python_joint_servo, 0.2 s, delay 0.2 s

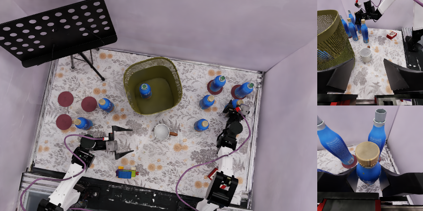R joints -11 118 68 38 0 0, 569 -412 128, 96 -18 -21, -18 -98 0, 52. L joints -16 76 45 22 60 10, 301 69 244, 25 -97 -8, -97 -24 -5, 87. Camera 300 -60 1547, 14 2 -99, 16 -99 0
right.servo_j([-0.188, 2.062, 1.193, 0.658, 0.001, 0.007])
right.gripper.move(0.052)
left.servo_j([-0.287, 1.321, 0.782, 0.388, 1.039, 0.176])
left.gripper.move(0.087)

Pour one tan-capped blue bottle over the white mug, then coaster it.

right.servo_j([-0.221, 1.862, 1.028, 0.638, -0.145, -0.016])
right.gripper.move(0.013)
left.servo_j([-0.399, 1.520, 0.605, 0.725, 1.231, 0.177])
